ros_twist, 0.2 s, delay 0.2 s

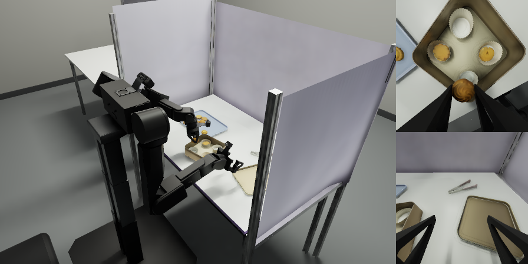R 446 -225 106, 94 0 -35, 0 -100 0, 99. L 392 52 93, 16 -11 -98, -55 -83 1, 40. Camera -396 -1059 1075, 49 67 -56, 81 -59 0

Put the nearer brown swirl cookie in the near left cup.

right_twist: {linear: {x: 0.000, y: 0.000, z: 0.000}, angular: {x: 0.00, y: 0.00, z: 0.00}}
right_gripper: {position: 0.099}
left_twist: {linear: {x: -0.008, y: -0.015, z: -0.014}, angular: {x: 0.00, y: 0.00, z: 0.00}}
left_gripper: {position: 0.037}
